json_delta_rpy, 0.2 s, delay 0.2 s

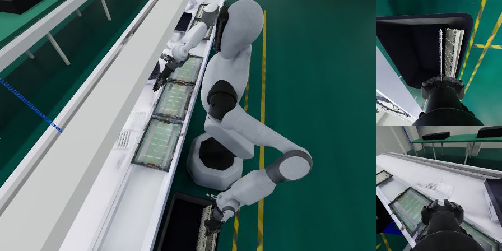R 440 -44 199, 52 48 -71, 57 -81 -13, 23. L -73 671 -78, 16 50 -85, -98 -1 -19, 2. Camera 22 701 1052, 13 -52 -84, -97 -24 0

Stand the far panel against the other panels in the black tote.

{"right": {"grip": 0.27}, "left": {"position": {"x": -0.8, "y": -0.4, "z": -5.6}, "rotation": {"roll": 0.2, "pitch": 1.1, "yaw": 0.2}, "grip": 0.00}}
